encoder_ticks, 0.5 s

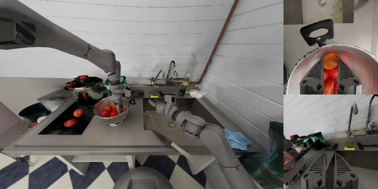R joints -65 -22 -2 -144 46 -48 -12, 560 -63 126, 86 44 -25, 38 -89 -25, 34. L joints -80 31 142 -102 -59 38 -50, 506 185 66, 0 0 -100, -100 2 0, 61. Base. Camera 48 25 514, 84 -1 -54, 0 -100 1
1313,1798,2020,412,2575,1505,1910,34,1134,2401,3661,886,1377,2481,1477,61,0,0,2048

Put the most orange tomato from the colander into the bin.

1313,1798,2020,412,2575,1505,1910,36,1112,2402,3661,886,1378,2481,1449,58,0,0,2048
